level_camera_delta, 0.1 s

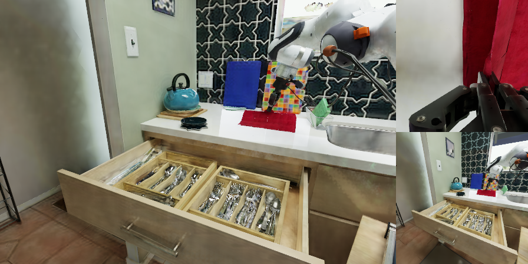R 367 238 1035, -29 95 5, -53 -11 -84, 9. Camera 310, 0 33 94, 100 0 0

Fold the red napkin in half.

R490522519503496502491
